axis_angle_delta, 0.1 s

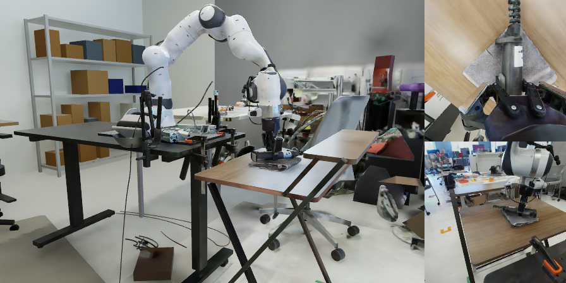R 611 13 36, 5 8 -100, 76 -64 -1, 50. Camera 1121 -1170 320, -56 81 -17, 82 57 0

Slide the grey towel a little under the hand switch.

position: 0.9 0.3 0.0; rotation: 0.42 -0.62 -0.66 2.6; gripper: 0.9
